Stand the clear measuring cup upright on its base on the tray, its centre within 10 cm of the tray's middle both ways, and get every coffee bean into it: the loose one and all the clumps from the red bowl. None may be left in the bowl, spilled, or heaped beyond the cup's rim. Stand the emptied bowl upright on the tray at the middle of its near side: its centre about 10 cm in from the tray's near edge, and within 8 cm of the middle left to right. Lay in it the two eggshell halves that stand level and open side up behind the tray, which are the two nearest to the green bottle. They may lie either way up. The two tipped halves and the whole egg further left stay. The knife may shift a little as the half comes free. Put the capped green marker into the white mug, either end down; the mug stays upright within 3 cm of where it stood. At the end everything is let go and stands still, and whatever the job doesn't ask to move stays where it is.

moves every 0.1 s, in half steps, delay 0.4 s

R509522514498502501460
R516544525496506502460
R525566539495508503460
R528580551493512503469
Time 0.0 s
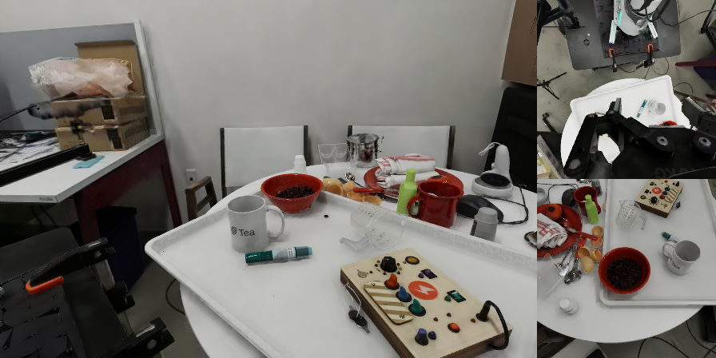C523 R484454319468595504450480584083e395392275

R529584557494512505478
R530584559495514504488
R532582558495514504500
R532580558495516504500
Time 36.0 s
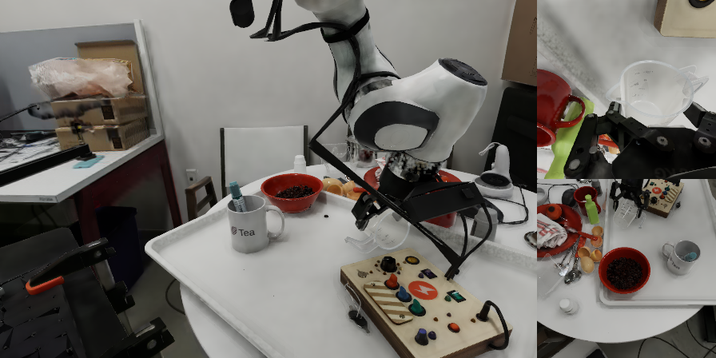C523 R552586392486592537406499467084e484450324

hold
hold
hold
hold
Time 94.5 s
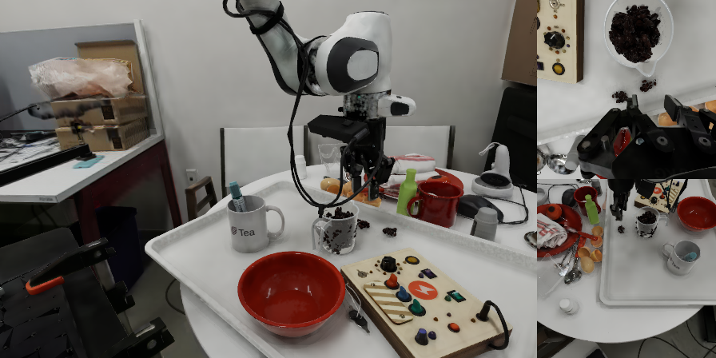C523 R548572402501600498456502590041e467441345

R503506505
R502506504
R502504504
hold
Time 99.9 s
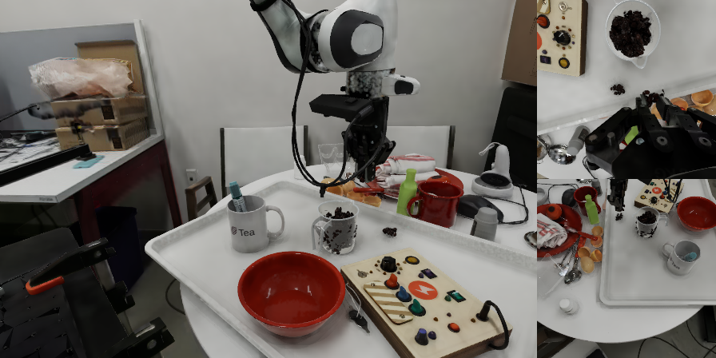C523 R548563403499600500455500589018e466436343

R502502504
R502502504
R502502504
R502502504
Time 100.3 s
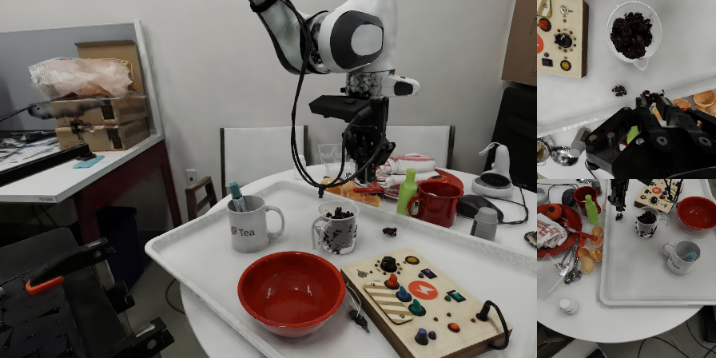C523 R548563402499600499456501590018e465436343

R482502491
R464502475
R441500459
R424494447
R424488447
R425488449
R434490454
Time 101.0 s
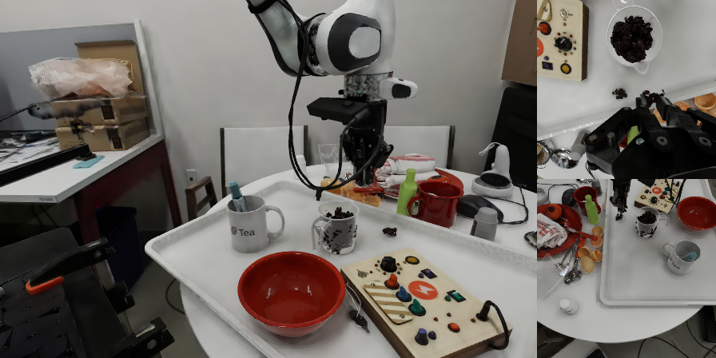C523 R545565400499600499456501590018e464433343

R443492458
R452494465
R466492474
R479498483
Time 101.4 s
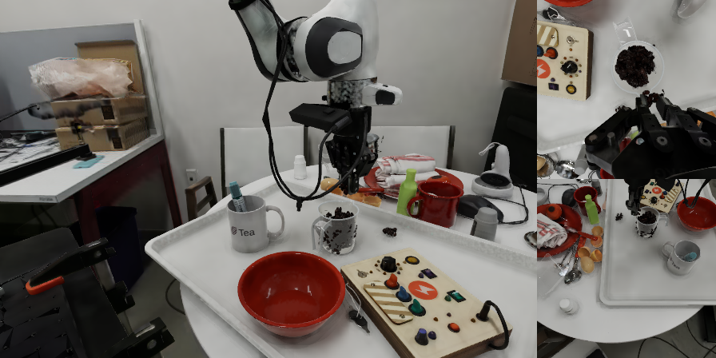C523 R536565394499600499456501590018e461427341

R489504492
R494510496
R496512497
R498516501
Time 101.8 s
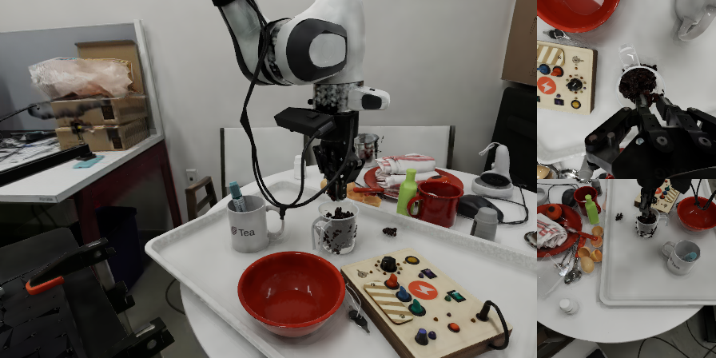C523 R530566390499600498456501590018e459423340

R499518503
R502516504
R503514505
R505512506
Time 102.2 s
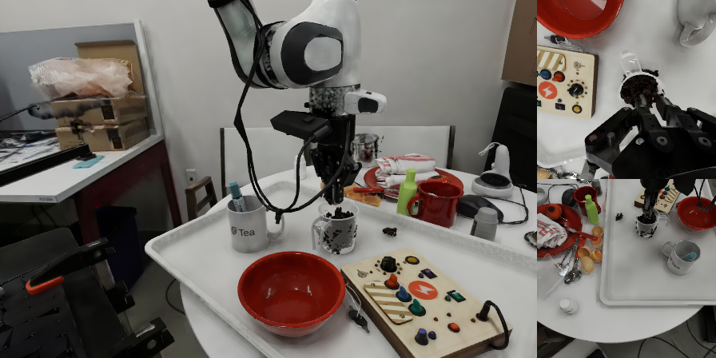C523 R528567388499600498456501590018e459423339

R506510508
R506508508
R505508506
R504506505
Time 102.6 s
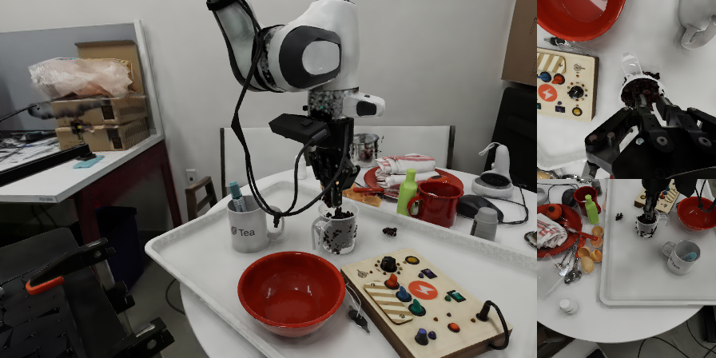C523 R528568388499600498456501590018e459423340

R504504505
R504502503
R504500503
R504498503
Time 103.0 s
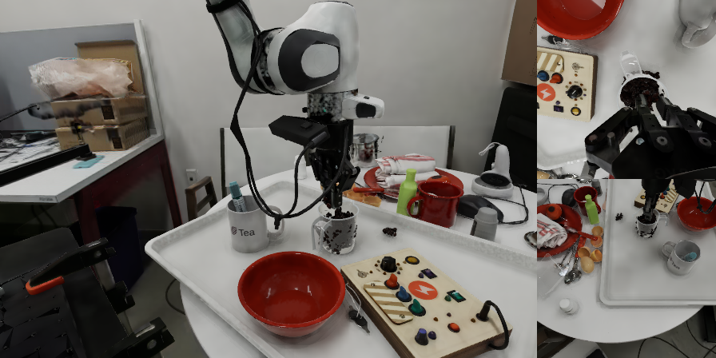C523 R528569388500600499456501590018e459423340

R504498503
hold
hold
hold
hold
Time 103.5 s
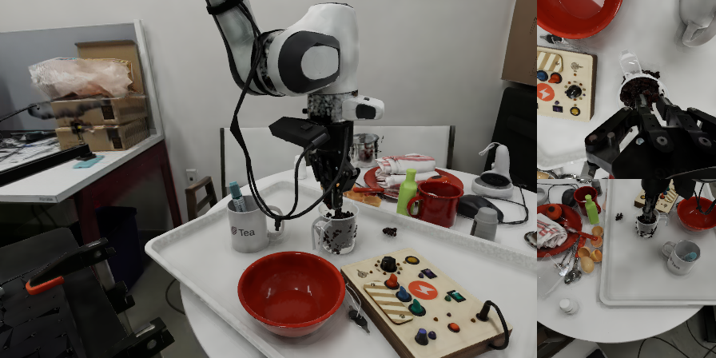C523 R529569389500600499456501590018e459424340

hold
hold
hold
R498498501501500502514
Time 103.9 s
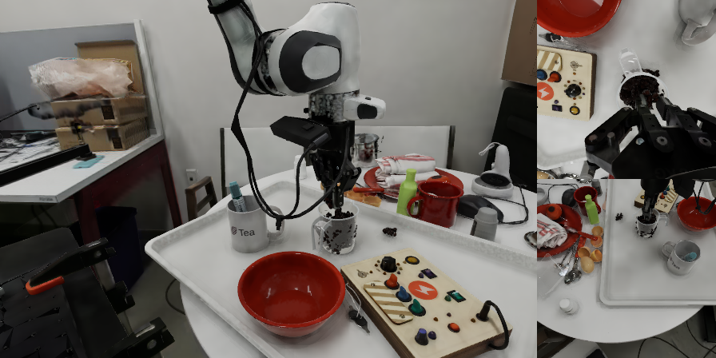C523 R529569389500600500456500590018e459424340

R500498500501500502514
R500496500501500502514
R499496498498500501506
R499474498
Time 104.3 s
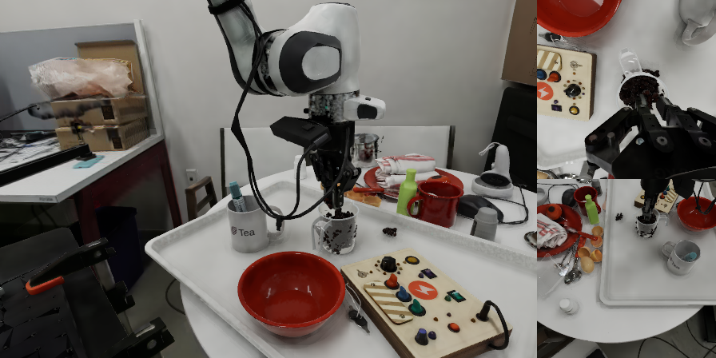C523 R529569389500600500456500590018e460424340

R499452498
R528450502498492501500
R555452505498486501500
R577476504498482501500
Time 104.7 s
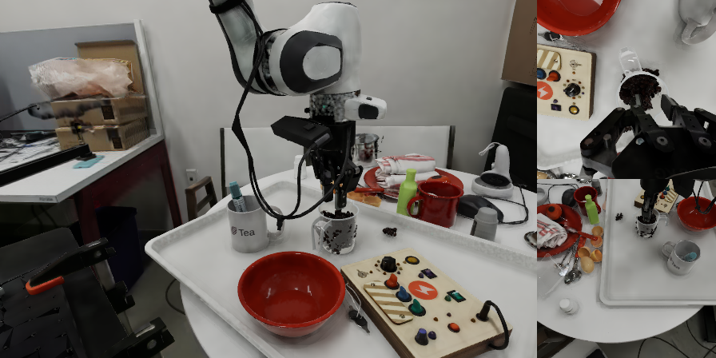C523 R529569389499600500456499590032e460424339

R589504502497480499500
R588530503497480499500
R586546508497478499509
R578550512496480500509
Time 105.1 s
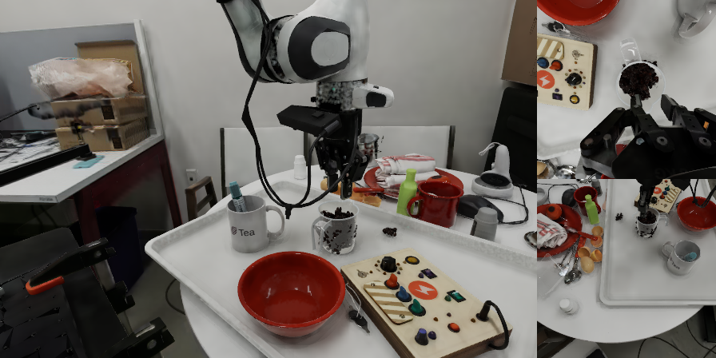C523 R535563391499600501452499588032e461424338

R573544514495480498507
R566536513495484498500
R551526509495488498500
R541520507495490498500
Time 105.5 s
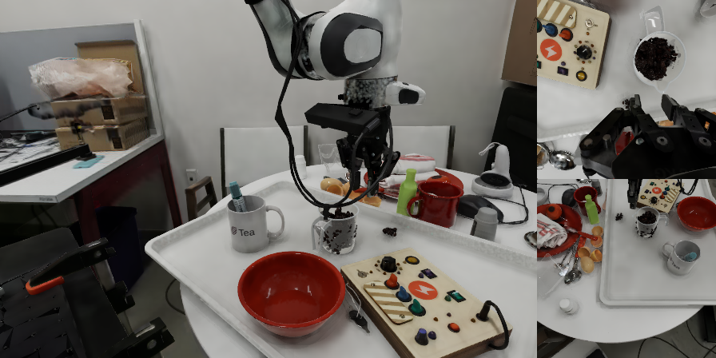C523 R547566391498600502444497583041e467431338

R536514505495490498500
R531512505496490497500
R529510502496492497500
R527510501495492498500
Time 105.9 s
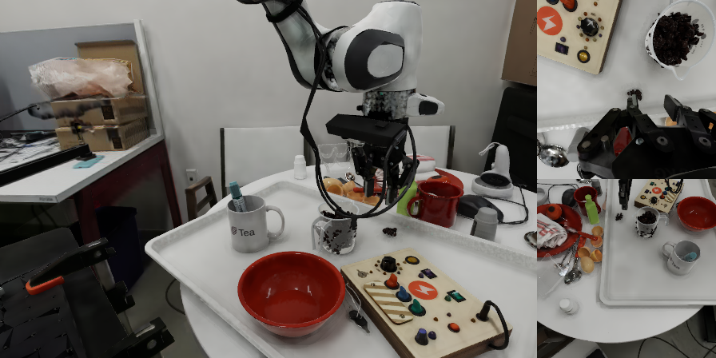C523 R554571392498600502439498579041e471439339

R526510499495492498500
R524512500495492498500
R520510500495494498500
R515508499495496498500
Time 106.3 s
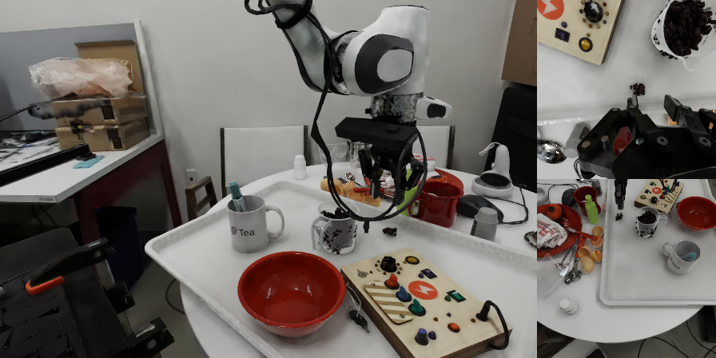C523 R558572393498600502437497577041e473443339

R510504498495496498500
R506502499494496496500
R505500497494496496500
R505500496495498498500
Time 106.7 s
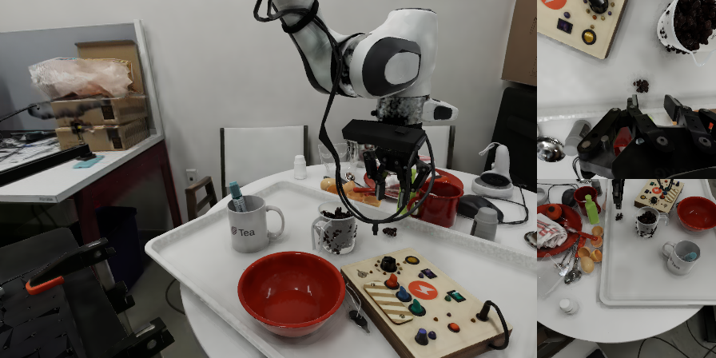C523 R560573394498600502435497576041e474445339

R503500496
hold
hold
hold
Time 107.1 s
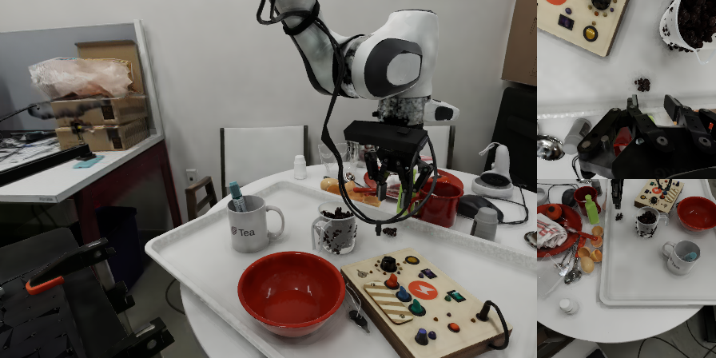C523 R561573394499600501434498575041e475446339

hold
hold
hold
hold
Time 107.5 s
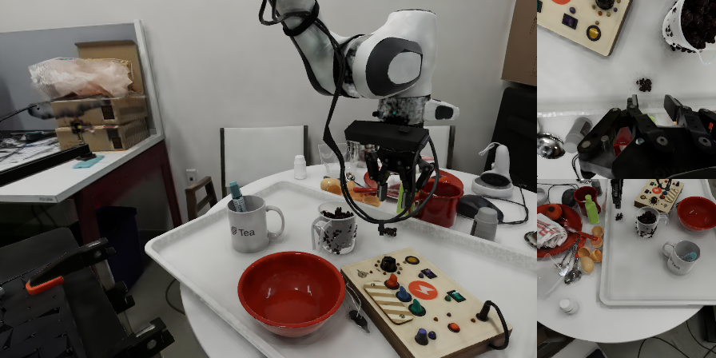C523 R561573393499600500433499575041e475447339

hold
R498524501
R498546501
R500574500
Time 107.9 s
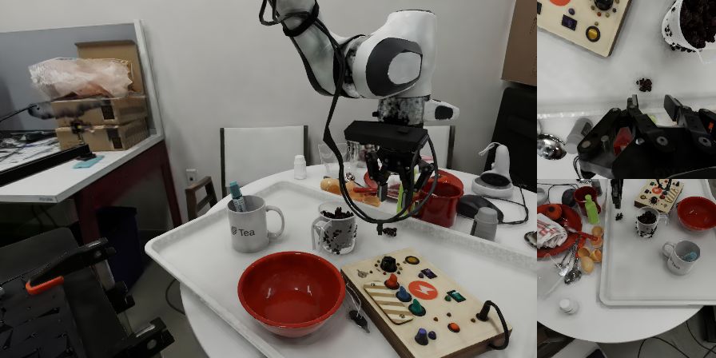C523 R561573393499600500434499575041e475447339

R503594501
R509580505
R514566507
R516550510504500494500
R516534510504500494500
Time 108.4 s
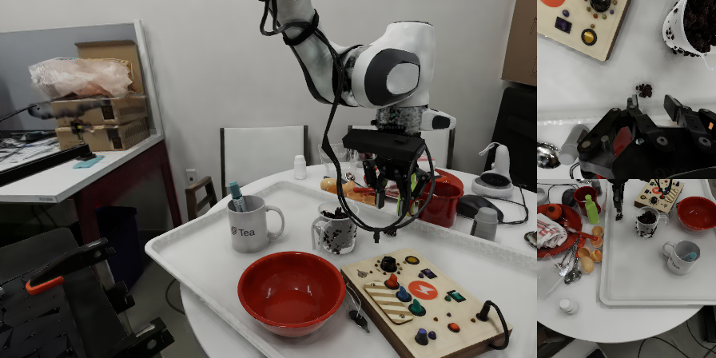C523 R559581392497600498434499575041e476451339

R514526511504500494500
R513516509502500495500
R512510507
R510504506
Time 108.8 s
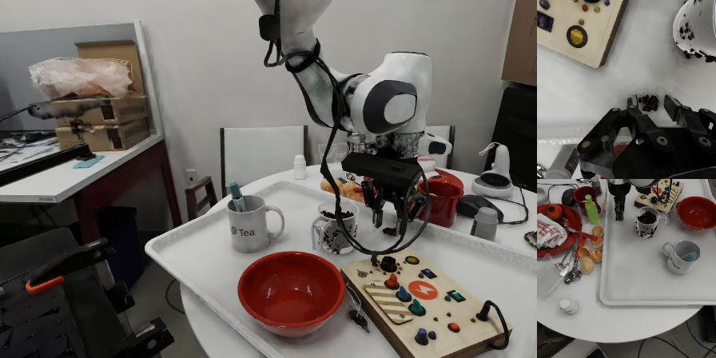C523 R559590392497600498434499575041e477458340

R509502505
R509502505
R506504504
R505504502501498497460
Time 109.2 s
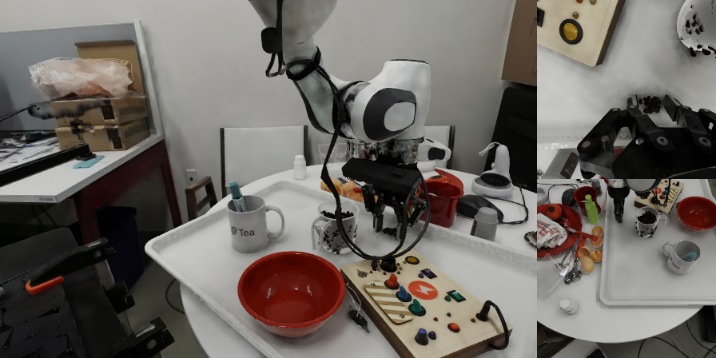C523 R560592393497600498434499576041e477461340

R503502501501498497460
R500502500499500498463
R498502496500500500473
R493484494500500500481
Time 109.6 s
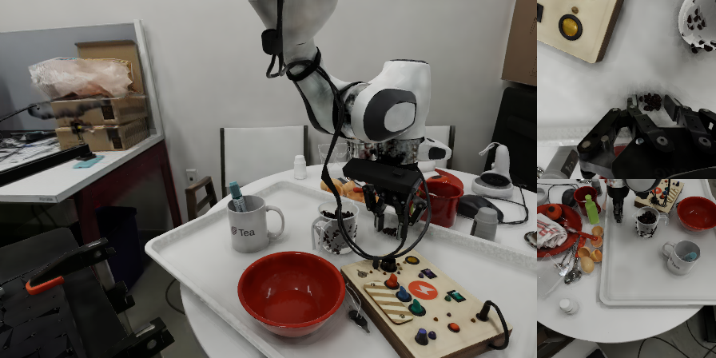C523 R561592393499600499434500575038e477461340

R491464491500500500482
R489428490500500500482
R483392488
R483362488
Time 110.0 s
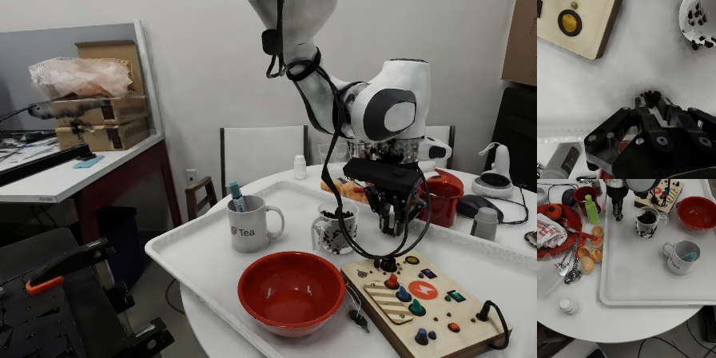C523 R561591394499600500434500575019e477461340

R481348487
R477362484496498506490
R474382483494498507490
R471424481494498507490
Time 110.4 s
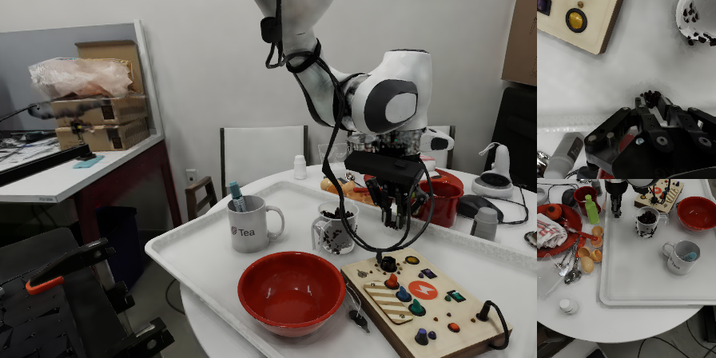C523 R563583395502600501434500576019e476455340

R471456481494498507490
R471478481494498505490
R472486482494498505490
R474486483495498504490
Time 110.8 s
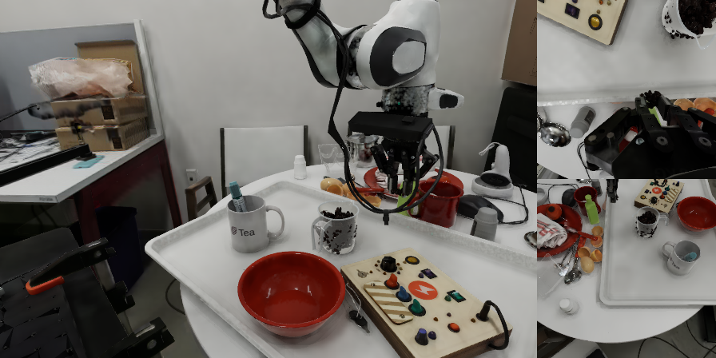C523 R565566396502600502434500576019e474445338

R478482486495500504490
R482482486
R487482491
R491488495
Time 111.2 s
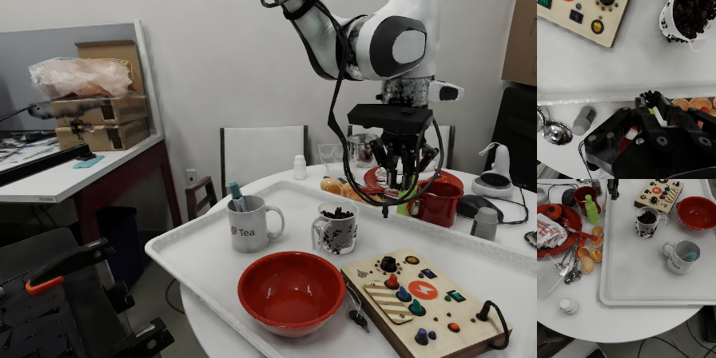C523 R563566395501600501434500575019e474443338

R495496498
hold
R501506502
R504506503
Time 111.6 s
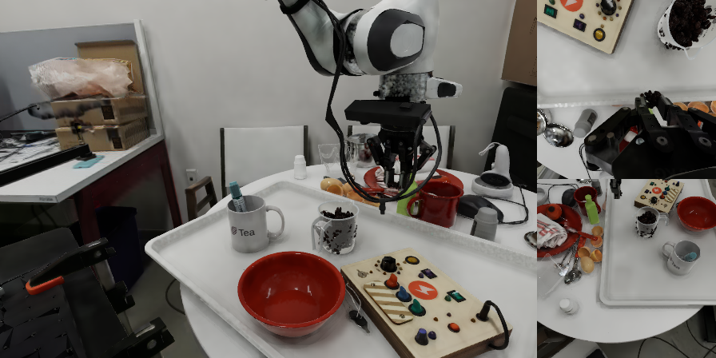C523 R561563393500600499434500575019e473440338

R504504505
R504504505
R504504505
R504504505
